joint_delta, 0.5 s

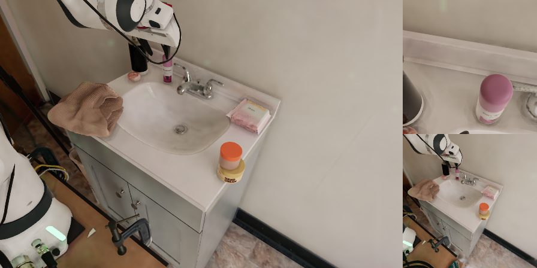R joints -19 0 29 -142 -8 170 53, 572 106 146, 47 9 -88, 18 -98 -1, 60. Camera -25 -419 534, 63 34 -70, 54 -84 7

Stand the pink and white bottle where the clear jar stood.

R500564488549379504593499
